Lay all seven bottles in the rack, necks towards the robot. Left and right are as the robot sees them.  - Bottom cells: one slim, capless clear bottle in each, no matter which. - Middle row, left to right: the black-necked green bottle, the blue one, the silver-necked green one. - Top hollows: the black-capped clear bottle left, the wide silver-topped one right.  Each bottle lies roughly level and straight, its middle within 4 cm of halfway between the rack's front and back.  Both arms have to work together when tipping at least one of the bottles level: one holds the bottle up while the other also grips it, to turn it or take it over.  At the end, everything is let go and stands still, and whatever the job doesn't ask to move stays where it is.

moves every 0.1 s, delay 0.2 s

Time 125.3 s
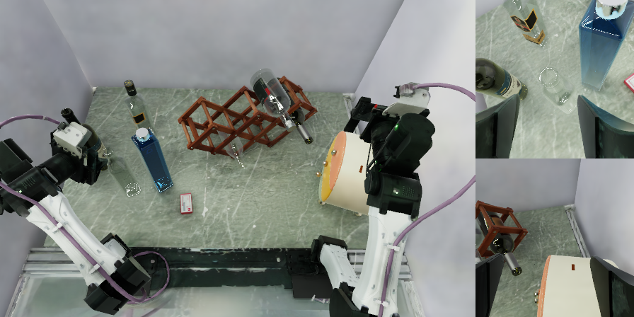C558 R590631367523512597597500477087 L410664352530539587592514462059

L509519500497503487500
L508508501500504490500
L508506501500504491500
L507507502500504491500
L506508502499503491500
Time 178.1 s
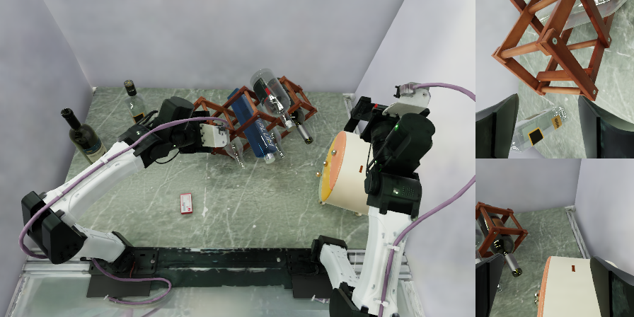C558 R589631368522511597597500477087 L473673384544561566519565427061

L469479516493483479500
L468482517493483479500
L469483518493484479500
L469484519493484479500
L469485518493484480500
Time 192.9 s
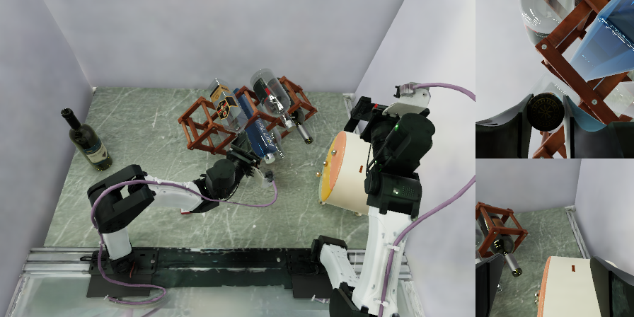C558 R589631368522511597597500477087 L514681383553498585502600501042

L500507501
L501509501498500503500
L501510501498500503500
L501510501498500503500
L501510501498500503500
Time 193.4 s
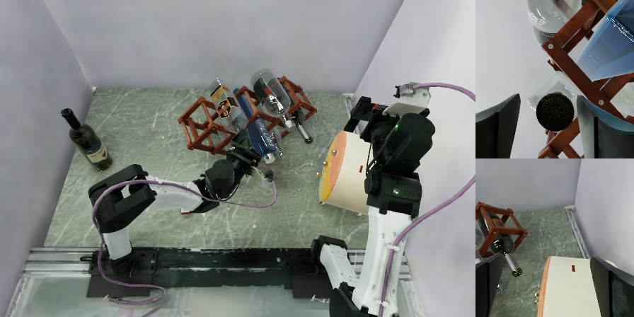C558 R589631368522511597597500477087 L514680383553497585501600503058

L500509501498500502500
L500507501
L500505500
L500504500
L500503500
L500502500
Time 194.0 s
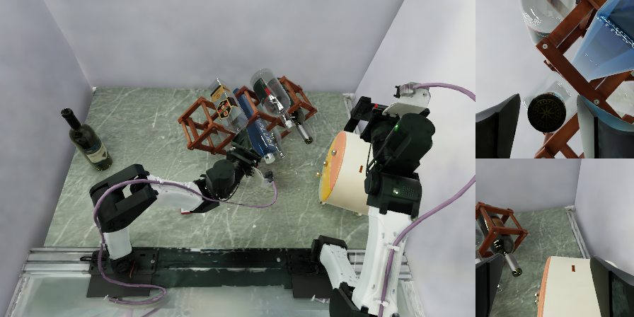C558 R589631368522511597597500477087 L514682384553499585500600502058

hold
hold
hold
L495500493500500500512
L490499486500499499512
L486498480501499499509
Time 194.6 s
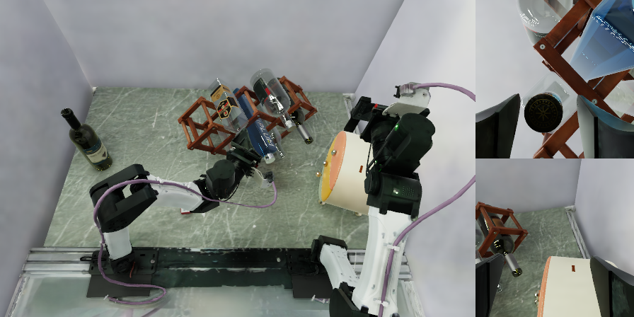C558 R589631368522511597597500477087 L514683383553500585499600501060

L485488476502499496500
L483488473500498496500
L482497470496498498500
L467497475491494495500
L452496481485491492500
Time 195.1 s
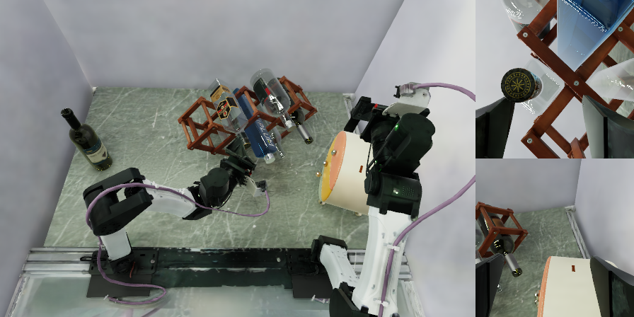C558 R589631368522511597597500477087 L509689377554505584493600498069

L442488490482488486500
L440482495480488483500
L440477502480487480489
L441479505479487480489
L443484503478488481491
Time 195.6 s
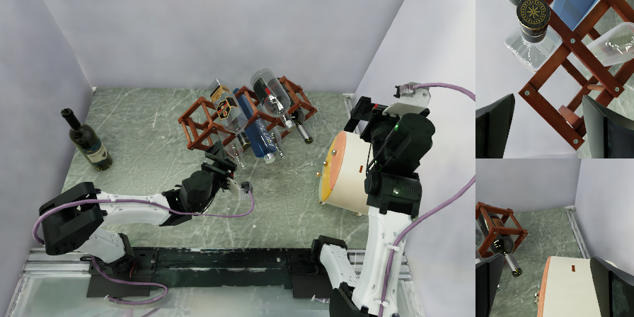C558 R589631368522511597597500477087 L490683373547513588509598481067

L446486502478489481500
L446484501478490481500
L446484500478490480500
L447484498479490480500
L449484496479490480500
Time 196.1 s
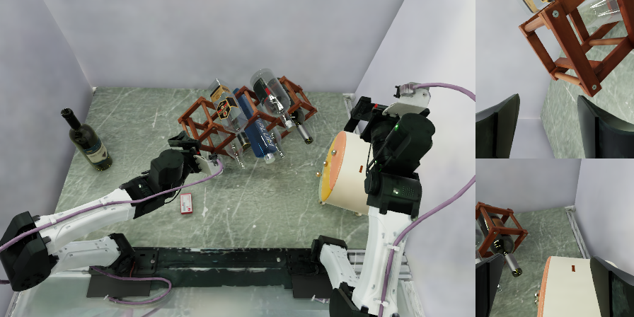C558 R589631368522511597597500477087 L466677377534526590534586463059

L451486494479491480500
L452486492480491480500
L454489491480491480500
L456491489480491480500
L457489487481491480500
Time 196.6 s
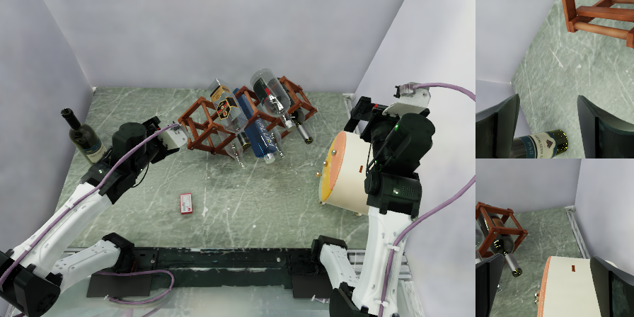C558 R589631368522511597597500477087 L440672379522542588562564454059

L458489486481491480500
L459489485482491480500
L460489483483490480500
L460489483485490480500
L460488484486491480500
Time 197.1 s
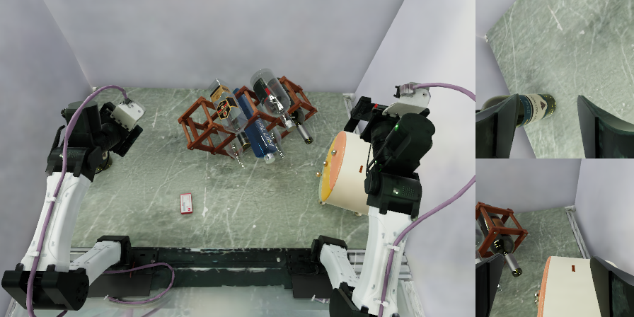C558 R589631368522511597597500477087 L419669377515555582581541458059

L459488488487491480500
L459488492487491479500
L455489500490491481500
L451490507492490483500
L459498511494493487500
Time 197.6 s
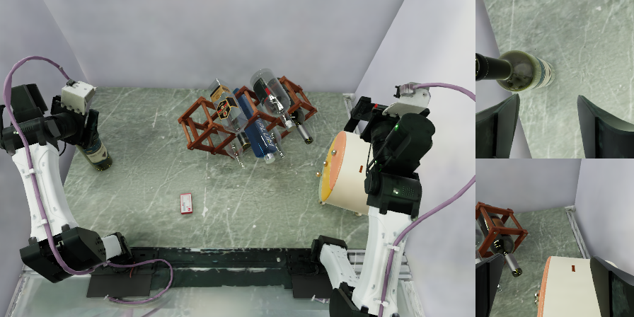C558 R589631368522511597597500477087 L395666376511566574596513474059

L469505514495496489500
L489503509498500493500
L500496504500501496500
L506489500503502499500
L507485500504502500500
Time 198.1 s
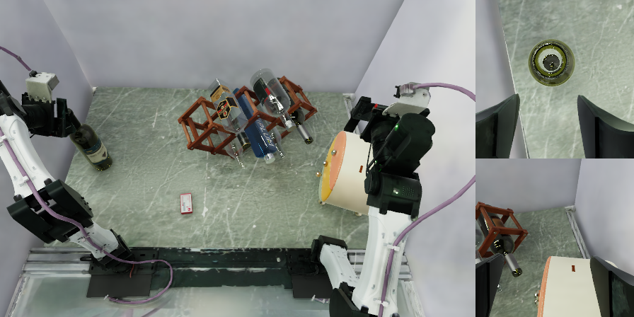C558 R589631368522511597597500477087 L381670380513572568599498484059

L507485500504502500500
L506486500504502500500
L506487499503502500500
L505490499
L504494498
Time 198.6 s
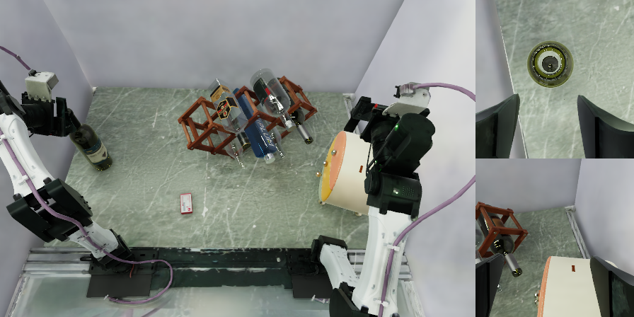C558 R589631368522511597597500477087 L381668381514570570598497482059

L502496499
L502498499
hold
hold
hold
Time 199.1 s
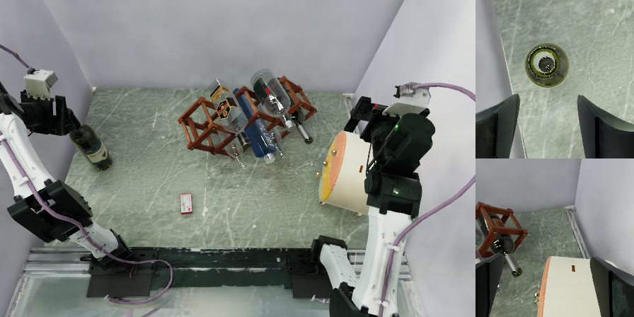C558 R589631368522511597597500477087 L382667380515570570598497482059

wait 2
L496507510501499502500
L494514520502497503500
L495522526502497502500
L498530528500498501500
L498529525
L496526522
L496525518498498501500
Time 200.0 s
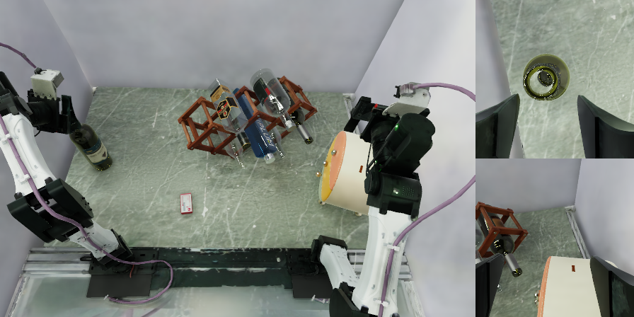C558 R589631368522511597597500477087 L384671386515568572598499481059

L496525515497498500500
L495522511497498500500
L495521509496498499500
L494521507496497499500
L495520506496497499500
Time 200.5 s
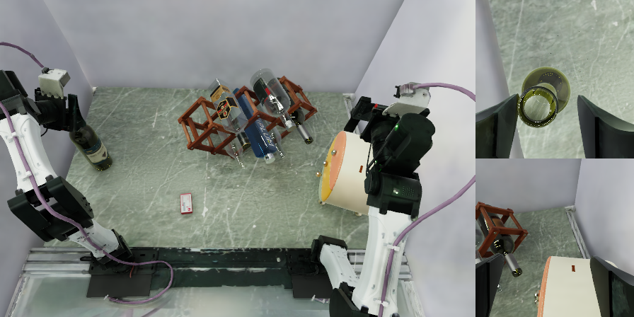C558 R589631368522511597597500477087 L385673389515567573598500480059

L495519506496497499500
L495519505496498499500
L496517505496498499460
L497512503497499500460
L498505501499499500460
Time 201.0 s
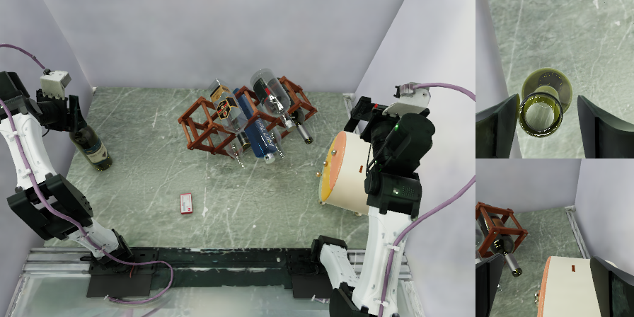C558 R589631368522511597597500477087 L384677390515569571598498481048

L500501499499500500473
L500501499499500500473
L500501499499500500473
hold
hold
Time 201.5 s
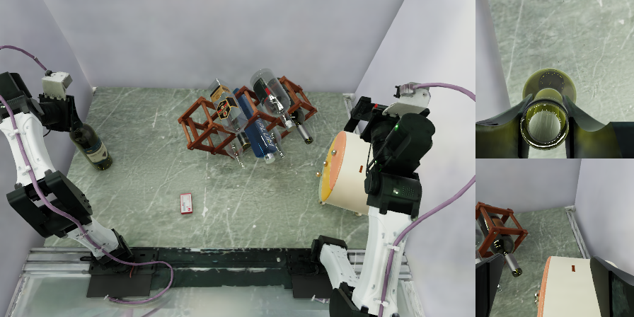C558 R589631368522511597597500477087 L383678391514569571598498482027

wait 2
L506469501507500507490
L512436503514499514490
L541425492517502521490
L566414478521505526490
L582412467526508527490
L585420460527508524490
L569439463524505519490
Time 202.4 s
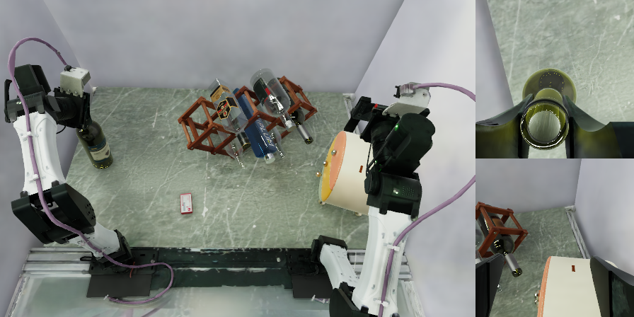C558 R589631368522511597597500477087 L402667387507568573595518474027

L554456470520502516490
L541468476518499513490
L534469477518498512490
L529467475520498510490
L525464473521497508490
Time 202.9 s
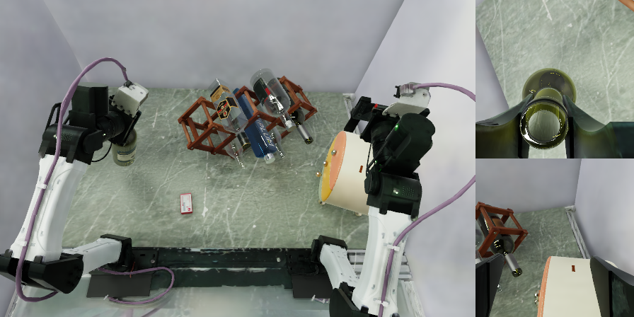C558 R589631368522511597597500477087 L433661371511563577583537458027

L520467473521497507490
L518472474520496507490
L517478475519497510490
L517482476519497512490
L517481476522498513490
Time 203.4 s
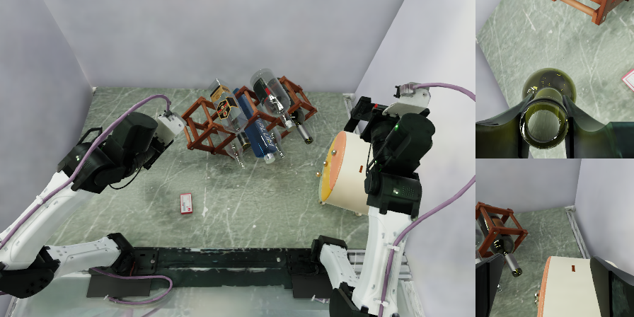C558 R589631368522511597597500477087 L452660357515558580570551450027

L518481476524499513490
L531478473530502511490
L544473471535505508490
L558482463541510514490
L568490456545514519490
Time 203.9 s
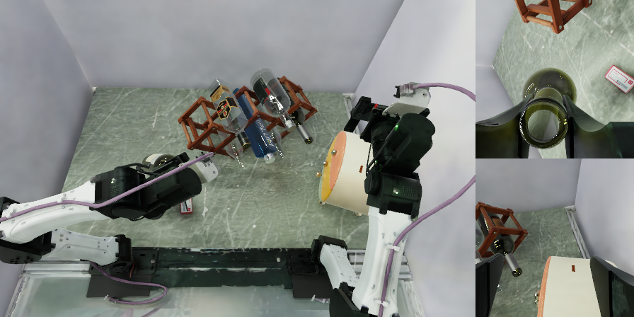C558 R589631368522511597597500477087 L472663340525548584548569446027

L560497463545510520490
L550498472543505519490
L531490490539498514490
L518482502537493512490
L508479510533490512490
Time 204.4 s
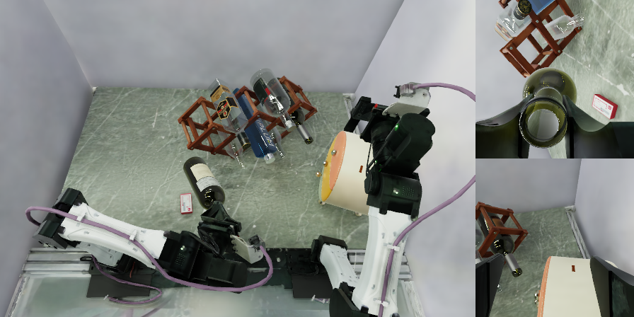C558 R589631368522511597597500477087 L502679320542528586514592464027

L503479515529487511490
L501482516525487511490
L499487517522488511490
L497490519519489511490
L497489519517490510490
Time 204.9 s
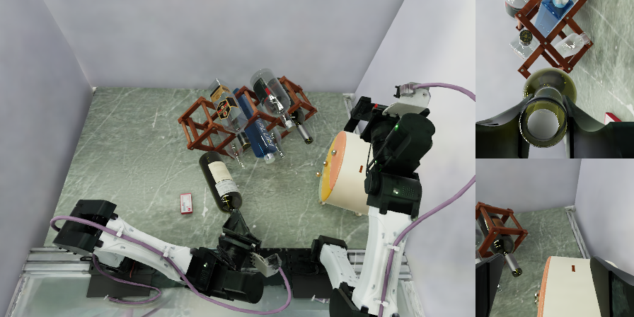C558 R589631368522511597597500477087 L510687321543517589501598480027

L498488519515490508490
L499489518514491508490
L500489517513493508490
L501489515513495508490
L501492513511496508490
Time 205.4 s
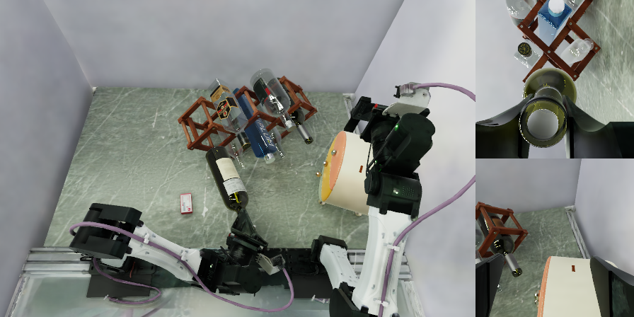C558 R589631368522511597597500477087 L514693324543511590493599490027

L503496512510498509490
L502494510507498507490
L500491509505499504490
L498486507504498502490
L497483507503497501490
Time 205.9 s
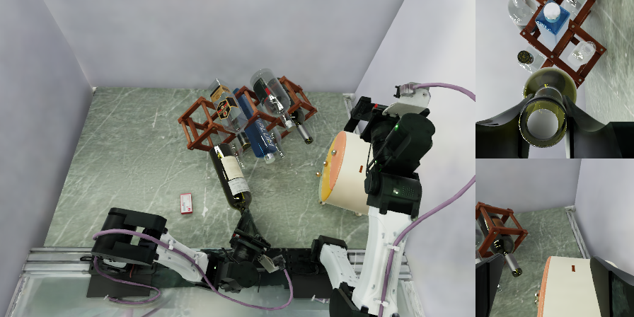C558 R589631368522511597597500477087 L516698326543508590486599498027

L497484507503497502490
L496485507503497503490
L496485507503496503490
L497485507503497503490
L499489504502499501490
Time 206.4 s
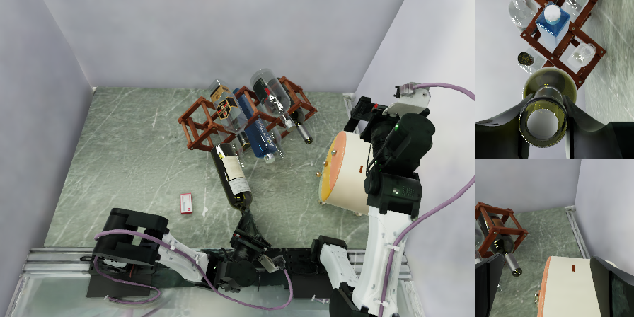C558 R589631368522511597597500477087 L516697326543507590487599498027

L501493501500501498490
L502494499499501496490
L502495499499501497490
L502495499499501497490
L502495499499501497490
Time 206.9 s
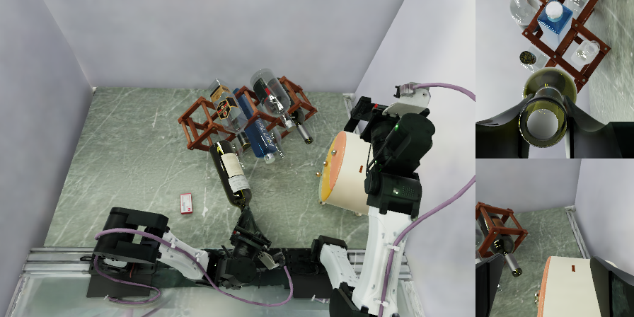C558 R589631368522511597597500477087 L516697328542507590485599500027

L502495499499501497490
L502495499499501497490
L502495499499501497490
L502495499499501497490
L497499502498502495490
L492503506496502492490
L490504511497502494490
L488506516498501498490
L490506516500499500490
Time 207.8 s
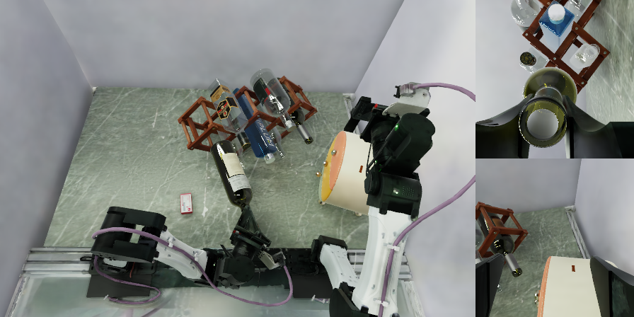C558 R589631368522511597597500477087 L515696328544507589491600497027

L491506513500499501490
L494505507
L496505503
L497503501
L497503501
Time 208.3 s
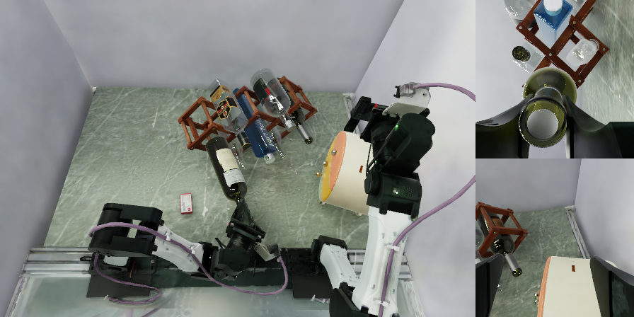C558 R589631368522511597597500477087 L513697333543507590491600496027

L496503502
L496503502
L496502503
L497501502
L498501502
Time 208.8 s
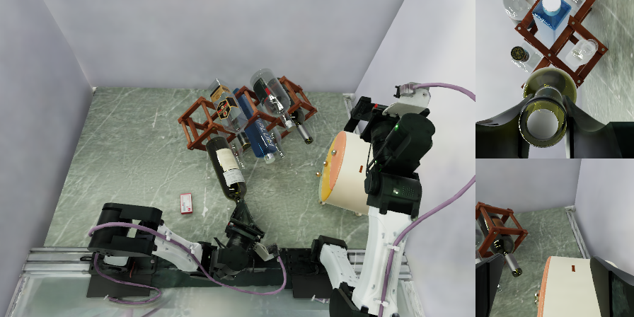C558 R589631368522511597597500477087 L512697333543507590491600496027

L497501502
L497501502
L497501502
L498500502
hold
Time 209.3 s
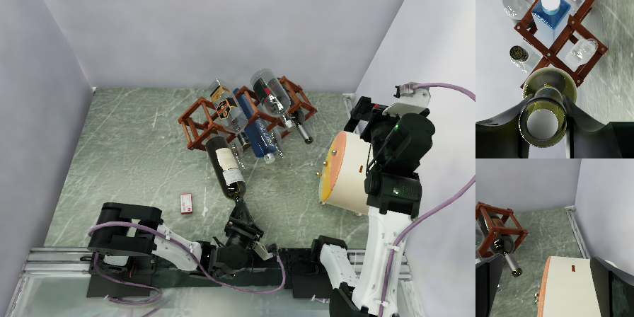C558 R589631368522511597597500477087 L512698334543507590491600496027

L500500502
L499500502
L499500502
hold
L499500501
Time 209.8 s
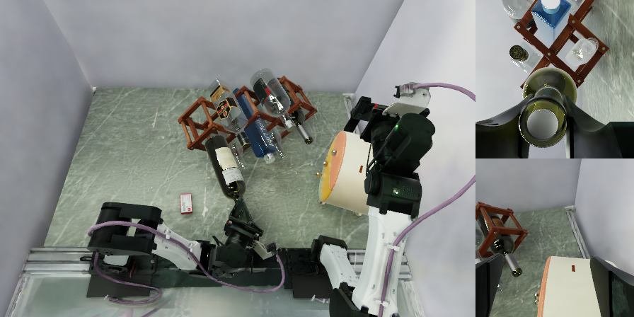C558 R589631368522511597597500477087 L512698335543507590491599496027

hold
L499500502
L499500502
L499499502
hold
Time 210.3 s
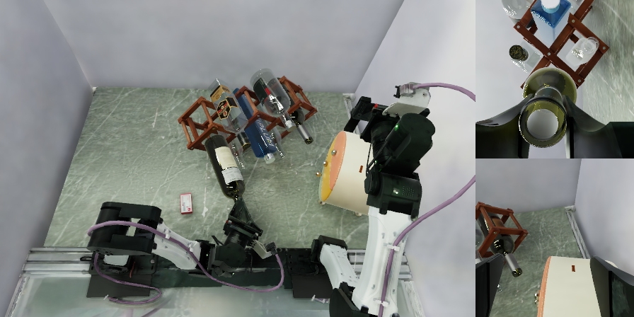C558 R589631368522511597597500477087 L511698335543507590490599497027

L500500501
L500500501
L500501502
hold
L499500502
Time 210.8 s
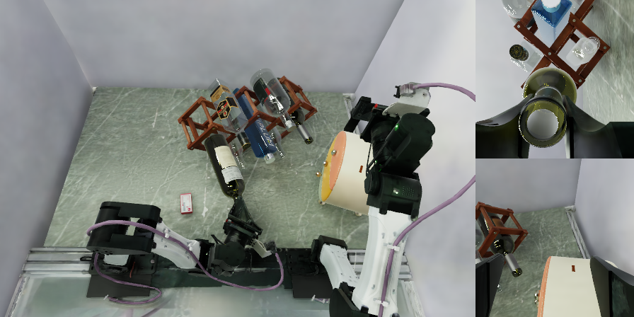C558 R589631368522511597597500477087 L511697336543507590490599497027

hold
hold
L500500501
hold
L500500502
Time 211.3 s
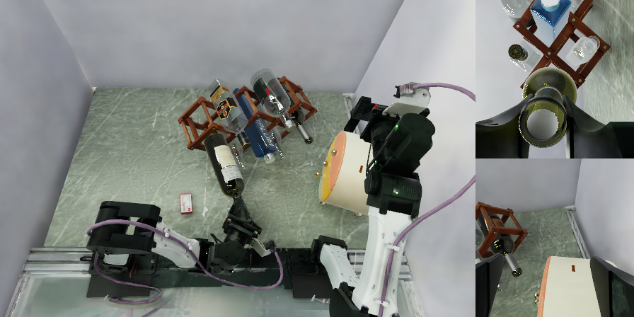C558 R589631368522511597597500477087 L511698336543507590490599497027

hold
L500500502
L499500502
L499500503
L499500503
L499499504
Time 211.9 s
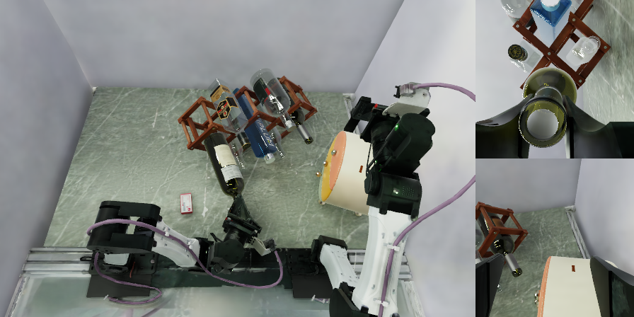C558 R589631368522511597597500477087 L511698337543508590490599497027

L498499504
L498499504
L499499503
hold
hold
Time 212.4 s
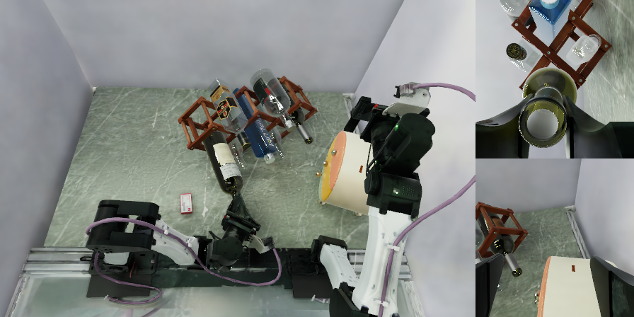C558 R589631368522511597597500477087 L510698339543508590489599497027

hold
hold
hold
hold
L501499502500501499490
L501499506500502499490
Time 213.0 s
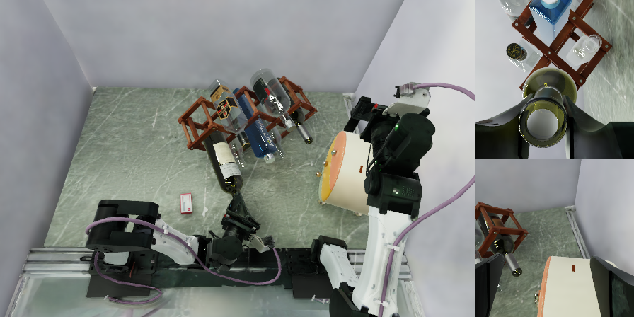C558 R589631368522511597597500477087 L510697339543507590490599497027

L500498510501503498490
L498497514501503498490
L497495517501503497490
L498492518500503496490
L497490521501503494490
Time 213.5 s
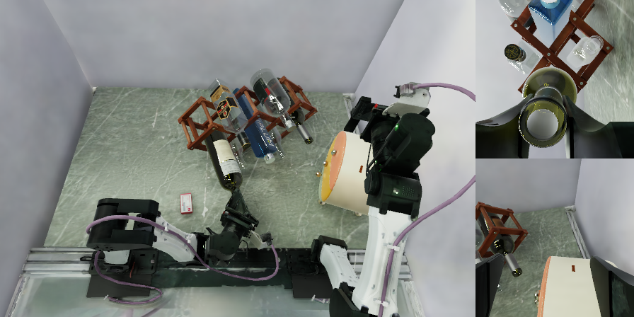C558 R589631368522511597597500477087 L509698343544507589490599497027

L497489524501504493490
L495489526502504493490
L495487527502504493490
L495485526502504492490
L495483525503504491490
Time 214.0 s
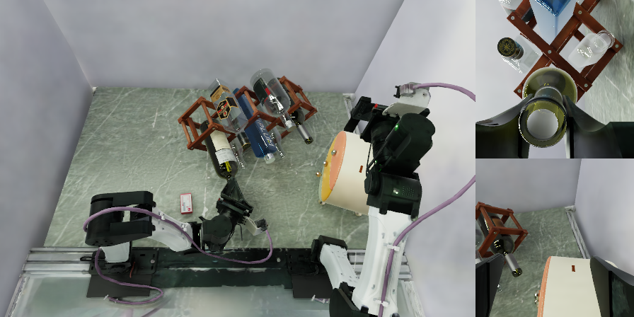C558 R589631368522511597597500477087 L505697354544506590493600497027

L496483522503504491490
L497483519504503491490
L499483514504503491490
L500482510504503491490
L501485506503503492490
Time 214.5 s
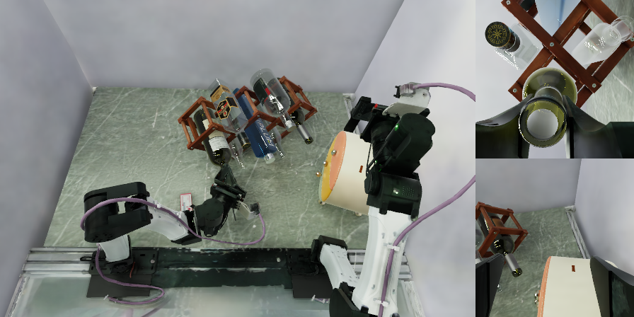C558 R589631368522511597597500477087 L500695363543504590495600498027

L502486503503502493490
L503491501501501496490
L503496500500501498490
L503496499
L503495499
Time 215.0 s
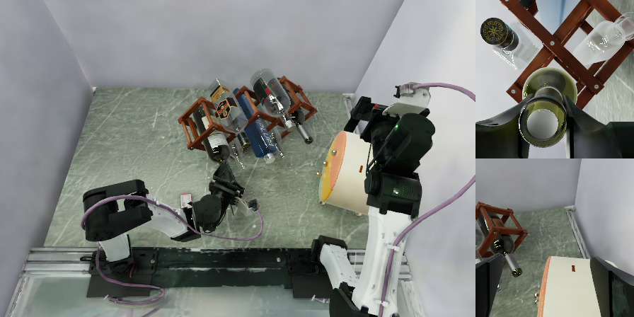C558 R589631368522511597597500477087 L500696365543505590494600498027

L502499499500500500490
L501505500499500503490
L501504500
L502501500
L502498500
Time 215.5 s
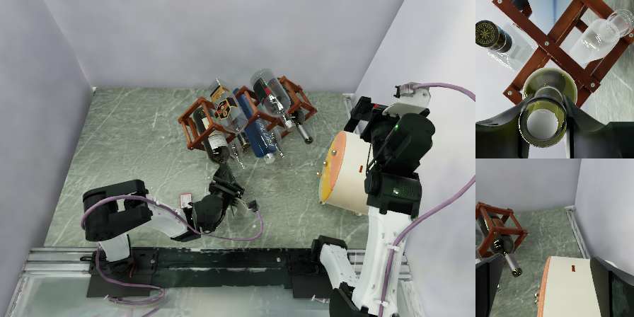C558 R589631368522511597597500477087 L499698365543508590489599496027

L502497500
L502496500
L502495500
L502496500
L502496500
L503492503501501497490
L504488507502503496490
L503486512503503495490
L502484517503504494490
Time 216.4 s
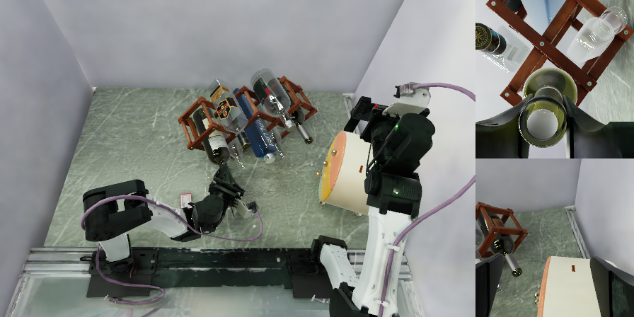C558 R589631368522511597597500477087 L499699365543509590488599496027

L500481521504503492490
L498480524504503492490
L498478525505502491490
L498477525505502491490
L500477521506502491490
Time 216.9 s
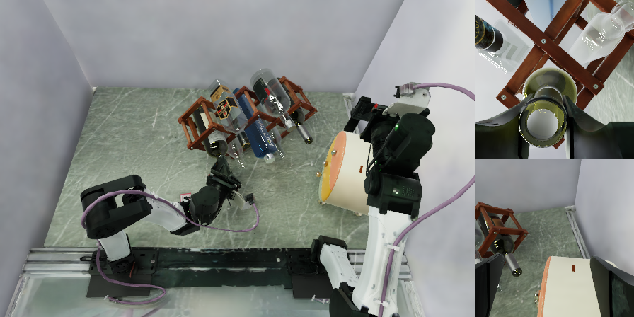C558 R589631368522511597597500477087 L496698373543508590490599496027

L503477518506502492490
L505484511504502494490
L505491507502501497490
L505497503500501500490
L503503502499501502490
